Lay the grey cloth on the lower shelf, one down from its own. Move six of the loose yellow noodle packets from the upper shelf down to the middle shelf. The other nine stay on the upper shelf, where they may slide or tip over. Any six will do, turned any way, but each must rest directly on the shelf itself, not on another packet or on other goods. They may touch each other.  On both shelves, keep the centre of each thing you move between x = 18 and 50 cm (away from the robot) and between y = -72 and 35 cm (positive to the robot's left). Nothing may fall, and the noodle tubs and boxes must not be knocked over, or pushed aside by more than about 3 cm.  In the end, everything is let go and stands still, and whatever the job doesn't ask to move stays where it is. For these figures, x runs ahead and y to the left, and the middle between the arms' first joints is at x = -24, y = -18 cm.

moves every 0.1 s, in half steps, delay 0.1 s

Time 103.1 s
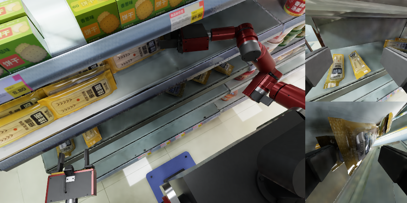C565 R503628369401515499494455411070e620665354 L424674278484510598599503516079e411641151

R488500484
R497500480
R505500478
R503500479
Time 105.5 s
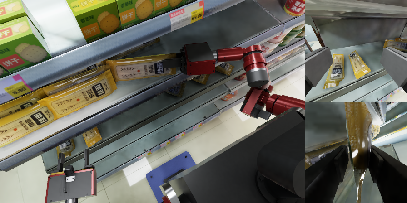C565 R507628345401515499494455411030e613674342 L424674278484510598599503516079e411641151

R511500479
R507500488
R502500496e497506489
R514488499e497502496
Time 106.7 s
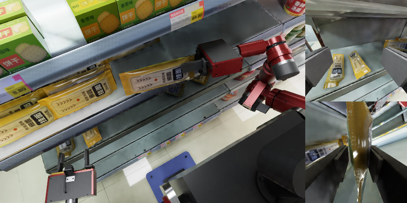C565 R520616332404515477514454412029e613668348 L424674278484510598599503516079e411641151

R525464459502474501490e476478510
R523462453499472502490
R524464456499472502490
R512478477499484502490
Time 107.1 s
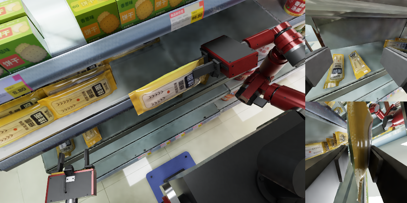C565 R526609322411515457533454417029e610664351 L424674278484510598599503516079e411641151

R502494496
hold
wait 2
R496500503500502500490e501498503
R485506506497508496490e503496504
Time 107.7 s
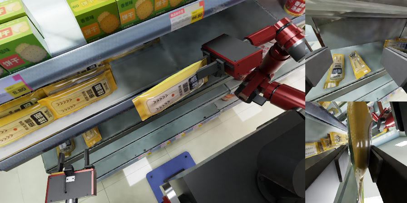C565 R525608322411514457532454417029e610662353 L424674278484510598599503516079e411641151

R470512509495514493490e504494505
R458518511493518492490e507492508
R450524512493522492490e509490509
R445530509495524493490e510490510
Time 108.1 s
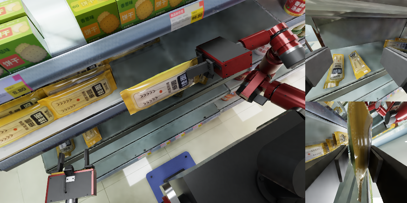C565 R517611324407517468519448417029e611660354 L424674278484510598599503516079e411641151

R444534503496524495490e510490510
R446538495496522498490e511490508
R450542482497516501490e511490508
R456548467496510503490e511492508
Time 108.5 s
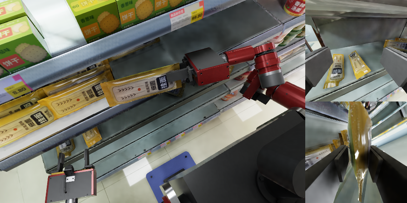C565 R505618323403516483506445417029e613658356 L424674278484510598599503516079e411641151

R464556453498504504490e511492508
R473564440501496503490e510494507
R484572430500492500490e508494507
R494576424499488497490e508496507
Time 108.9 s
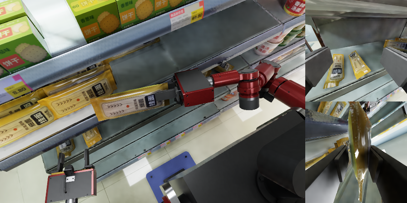C565 R498633308403513480510444418029e615657357 L424674278484510598599503516079e411641151

R504576422499484497490e509498505
R510572431497484496490e509500505
R515566442499486493490e507500504
R514552458498488495490e504500502
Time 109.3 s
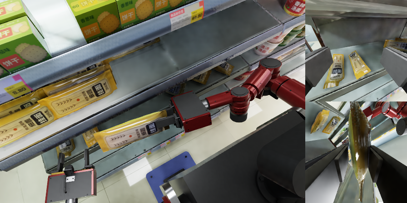C565 R500646294406515470517443420029e616656358 L424674278484510598599503516079e411641151

R509530475499492497490e504500502
R503512495e500500500
hold
hold
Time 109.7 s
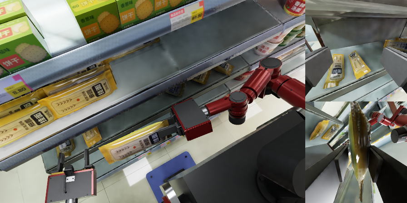C565 R501649291407516466519442420029e616657358 L424674278484510598599503516079e411641151

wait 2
R493510510499504497490e499504497
R475540537499516493490e498510492
R458578573501530489490e495516488
R451608603502542488490e493522483
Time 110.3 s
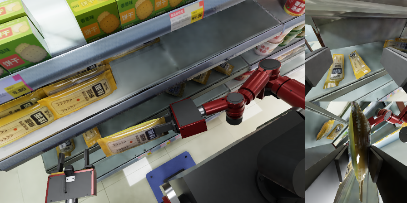C565 R496658300404520479506442419029e616659356 L424674278484510598599503516079e411641151

R456626622505550487490e492528477
R471632630507552490490e492532473
R486624627511552497490e491532470
R501608615515546501490e492532468
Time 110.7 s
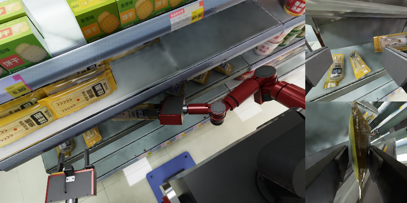C565 R489685329405526519469447421029e614664351 L424674278484510598599503516079e411641151

R512586591519538508490e494530469
R517566569518530512490e494528469
R517546544516518513490e495524475
R515530526512510511490e499516481
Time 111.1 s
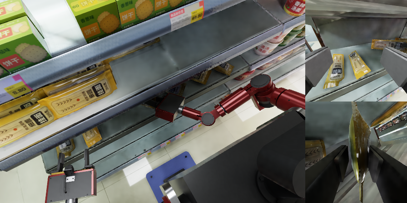C565 R492699346411513544456454423029e613670345 L424674278484510598599503516079e411641151

R509518512508506507490e500510488
R504508502e498504495
hold
hold
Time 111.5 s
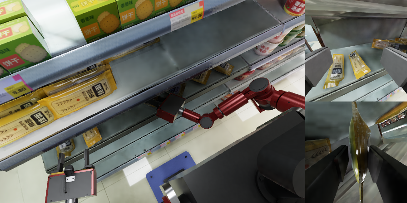C565 R494701347412509546455456423029e613672343 L424674278484510598599503516079e411641151

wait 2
R500510500
R500518500
R500518500
R500514500
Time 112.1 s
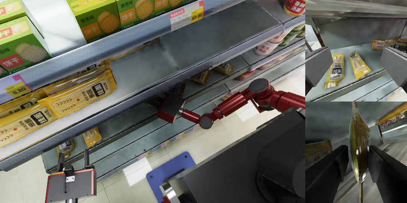C565 R494704347412509546455455423029e613673342 L424674278484510598599503516079e411641151

R500508500500500500518e511514488
R500502500500500500518e512514491
R502502501498500499512
hold
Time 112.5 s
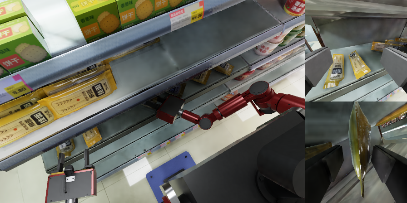C565 R494705347412509546455455423046e614674341 L424674278484510598599503516079e411641151

hold
hold
R516490500
R530480500
R536476501500500500508
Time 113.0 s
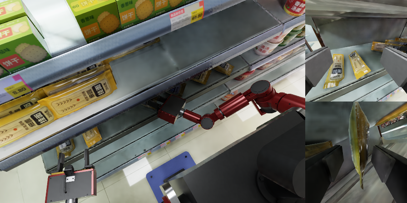C565 R497702347412509546455455422046e617674343 L424674278484510598599503516079e411641151

R541472500500500500508
R546470500500500500509e549508511
R546470500500502500507e550508509
R541466475499488502518
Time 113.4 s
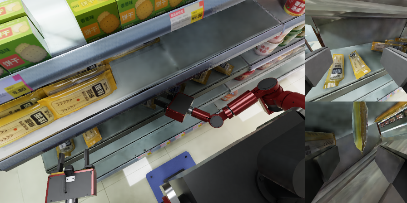C565 R506695346412509546455456422061e626674347 L424674278484510598599503516079e411641151

R533462447500472504517
R534460450502472505500
R532460449502472505500
R531460446503472506500
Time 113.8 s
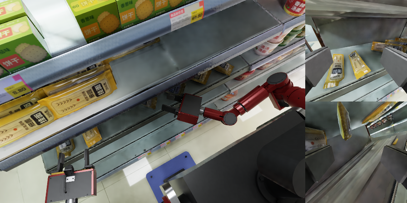C565 R513685332403504523478455414078e637670352 L424674278484510598599503516079e411641151

R533458447503472506500
R519478474501484503500
R504496500
hold
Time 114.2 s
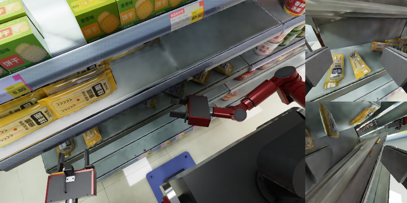C565 R516681327401502513487455411078e641668355 L424674278484510598599503516079e411641151

hold
hold
hold
hold
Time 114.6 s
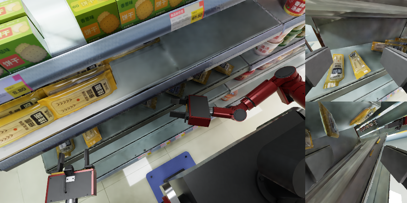C565 R516681327401502513487455411078e641668355 L424674278484510598599503516079e411641151

hold
hold
hold
hold
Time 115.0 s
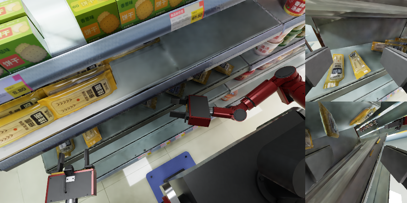C565 R516681327401502513488455411078e641668355 L424674278484510598599503516079e411641151

hold
hold
hold
hold
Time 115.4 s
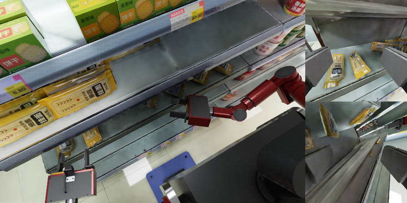C565 R517681327401502513488455411078e641668355 L424674278484510598599503516079e411641151

done
